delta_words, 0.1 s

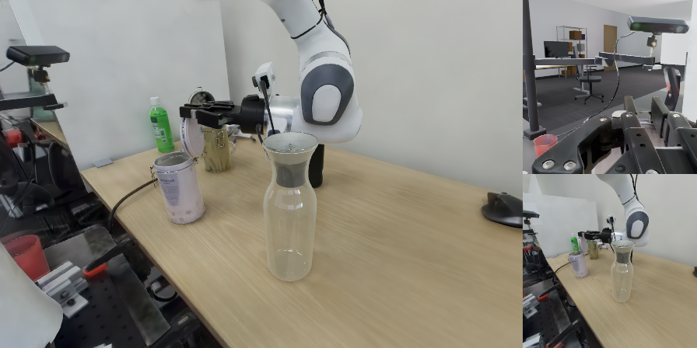R -161 130 562, -99 -13 10, 10 1 100, 21. Camera 396, -3 46 89, 100 6 0

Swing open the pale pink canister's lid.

R left 3 near 2 tipaway 0 close 21
